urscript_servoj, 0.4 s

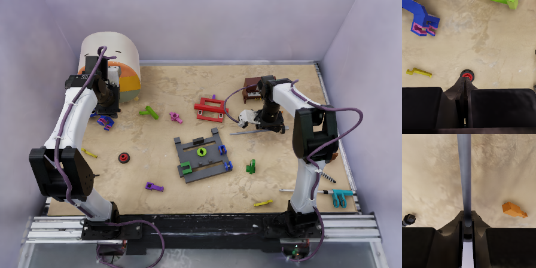R joints 10 118 88 -64 4 -85, 371 -290 47, -6 -8 -100, 100 7 -6, 9. L joints 0 93 86 -58 0 0, 357 307 183, 41 1 -91, 0 -100 -1, 0. Camera -162 13 966, 49 -1 -87, -1 -100 0
servoj([0.1689, 2.0545, 1.5351, -1.1094, 0.0702, -1.4771]) # right
rq_move(230) # right
servoj([0.0008, 1.6237, 1.5048, -1.0177, -0.0069, 0.0018]) # left
rq_move(255) # left

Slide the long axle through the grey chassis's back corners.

servoj([0.1704, 2.0667, 1.5459, -1.1184, 0.0798, -1.4795]) # right
rq_move(255) # right
